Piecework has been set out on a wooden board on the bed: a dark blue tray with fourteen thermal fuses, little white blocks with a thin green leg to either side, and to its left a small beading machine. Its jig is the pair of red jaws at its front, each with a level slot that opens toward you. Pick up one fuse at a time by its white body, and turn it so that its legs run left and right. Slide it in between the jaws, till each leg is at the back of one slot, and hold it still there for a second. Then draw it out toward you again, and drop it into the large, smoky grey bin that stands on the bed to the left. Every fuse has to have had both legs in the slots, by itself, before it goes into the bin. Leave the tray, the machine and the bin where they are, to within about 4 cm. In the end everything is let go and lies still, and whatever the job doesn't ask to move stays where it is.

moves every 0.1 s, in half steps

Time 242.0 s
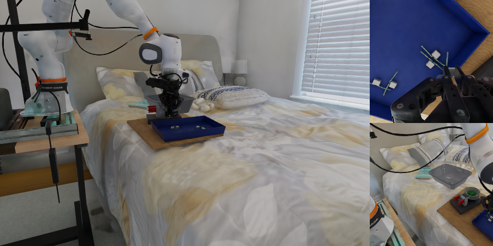C515 R481562528497599515416490553015e397417528

R380468525493448490490
R382468524491448491490
R383470522491448491490
R385470523491450491490
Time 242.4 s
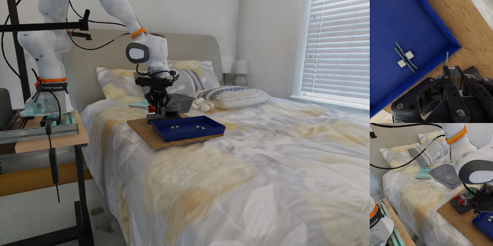C515 R466561532498599510405495530015e389411531

R384470521491450491490
R387470522490450491490
R388470524490448491490
R401472538488448492490
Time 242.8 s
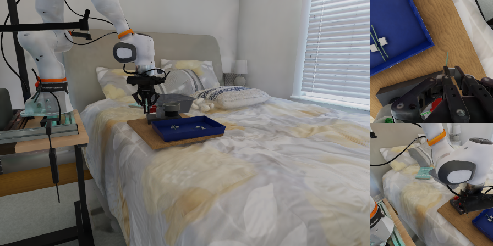C515 R452561536499600505400499505015e381406534

R414476552488448492490
R436480568490456493490
R456484574491466495490
R473486571494474496490
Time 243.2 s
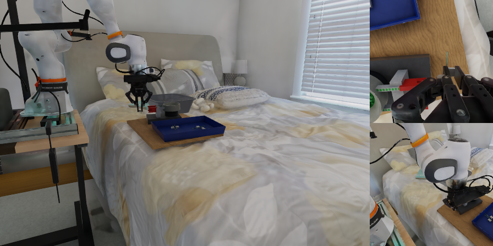C515 R443561546501600501401501483015e377403537

R482488558495482498490
R487486539497490497490
R501486526497496497490
R510488517
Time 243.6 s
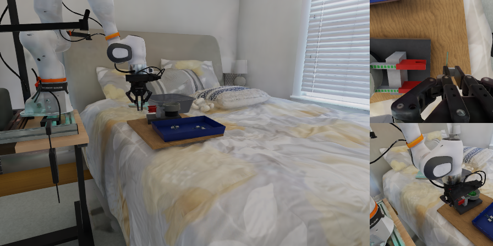C515 R442561553501600500403501477015e377403540

R515488513
R521490513
R523492512
R522494510
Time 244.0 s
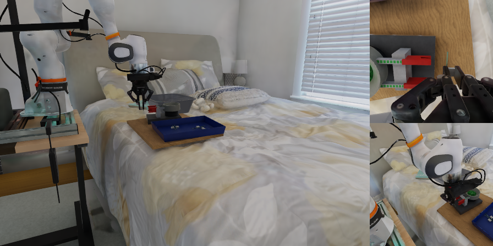C515 R444560555503600500403503477015e377403540

R517496508
R511498504
R507496501
R506496499
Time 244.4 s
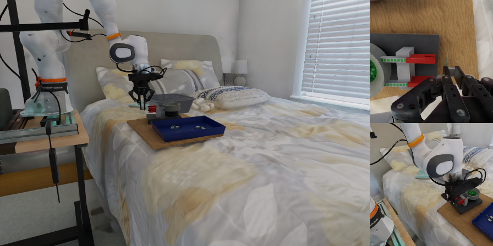C515 R445560556503600500403503477015e378403540

R509496500
R510498502
R509500500
R507502501
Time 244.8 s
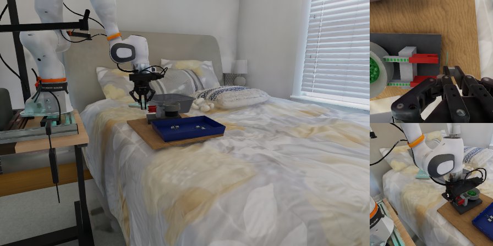C515 R446560556503600500403503477015e378404540

R504500498
hold
hold
R501496497
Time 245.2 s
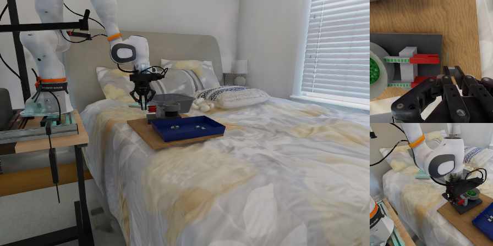C515 R446561556503600500403503477015e379404540

hold
hold
hold
hold
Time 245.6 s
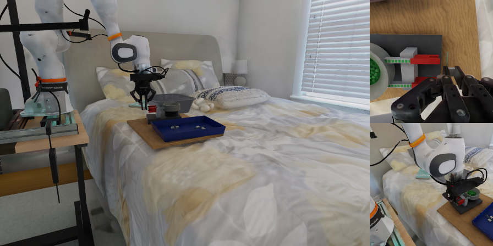C515 R447560556502600499403502477015e379404540

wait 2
R504500500
R510502502
R515502504
R518502505
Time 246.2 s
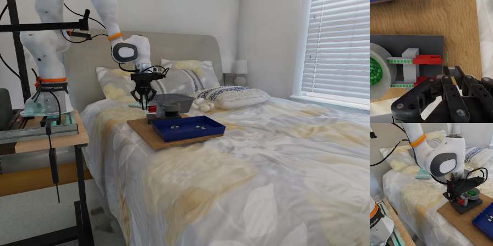C515 R448560556503600499403502477015e379404540

R520504506
R522506505
R522508505
R522508505
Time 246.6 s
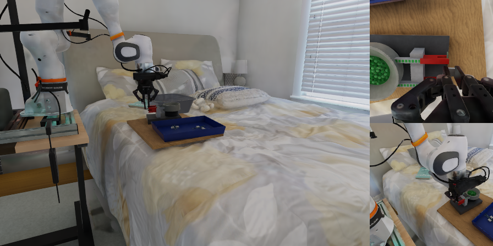C515 R450560556503600498403502477015e380404541

R520508506
R518508507
R518506507
R516506506
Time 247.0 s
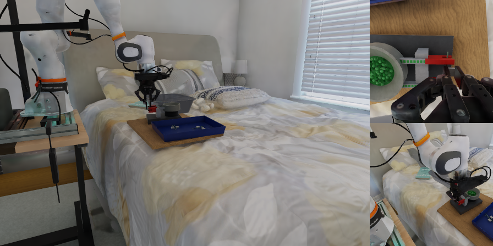C515 R452560557502600498403502477015e382405541

R511504504
R508504503
R505504502
R505504502
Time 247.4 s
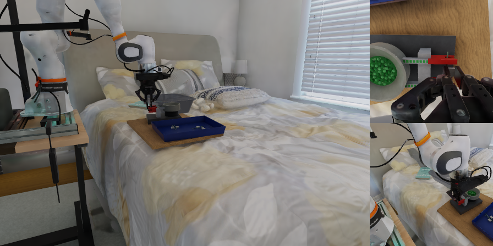C515 R453560557502600499403502477015e382406541

R503504503
R501504502
R500504500
hold
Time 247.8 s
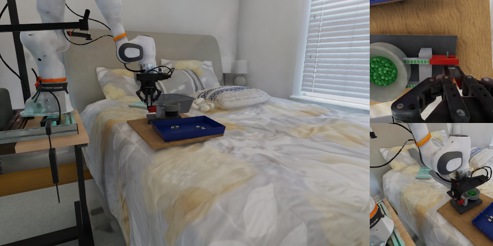C515 R453560557502600499403502477015e383406540

hold
hold
hold
hold
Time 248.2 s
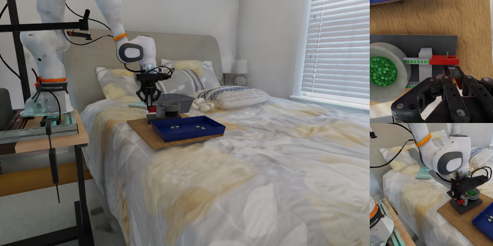C515 R454561557502600499403502477015e383406540

hold
hold
hold
hold
